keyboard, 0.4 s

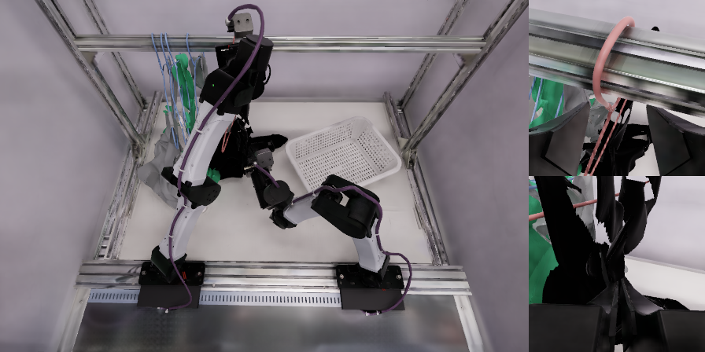R -54 731 521, -30 -31 90, 95 0 32, 4. L -76 525 641, -23 26 94, 97 1 24, 62. Camera 957, -1 87 50, 100 1 0

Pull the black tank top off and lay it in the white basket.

R> x4 L> r1
